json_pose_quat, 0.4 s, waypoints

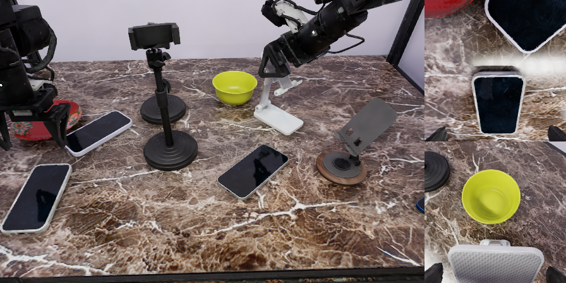R 424 -120 140, 50 43 -75, 65 -76 0, 95. L 248 347 88, -13 0 -99, 1 -100 0, 95. Camera -157 32 435, 75 -1 -66, -2 -100 -1
{"right": {"position": [0.424, -0.120, 0.140], "rotation": [0.120, -0.878, -0.325, -0.329], "gripper": 0.095}, "left": {"position": [0.248, 0.347, 0.088], "rotation": [0.001, -0.998, -0.006, 0.064], "gripper": 0.095}}

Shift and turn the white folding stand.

{"right": {"position": [0.427, -0.118, 0.142], "rotation": [0.125, -0.879, -0.311, -0.339], "gripper": 0.084}, "left": {"position": [0.248, 0.346, 0.088], "rotation": [0.003, -0.998, -0.005, 0.067]}}
